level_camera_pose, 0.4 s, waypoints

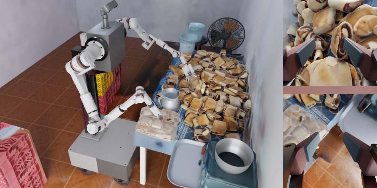R 139 1052 1237, 47 87 18, 36 0 -93, 50. L 482 1180 1869, 42 67 -61, -83 56 4, 60. Base. Head 0 52. Camera 1324, 0 56 83, 100 0 0
R535763559547587518536500407050 L621795717542567439417556504060 B500500500 E500500

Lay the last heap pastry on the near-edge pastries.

R535763559547587518536500407051 L617803724541570442425562522060 E500499
